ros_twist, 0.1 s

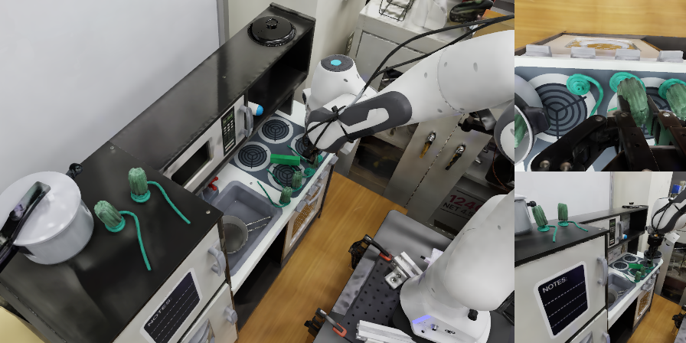R 443 -164 83, 4 -1 -100, 2 100 -1, 19. Camera 215 506 964, 31 -50 -81, -85 -53 0

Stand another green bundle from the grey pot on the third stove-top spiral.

twist: {linear: {x: 0.000, y: 0.000, z: 0.000}, angular: {x: 0.00, y: 0.00, z: 0.00}}
gripper: {position: 0.000}
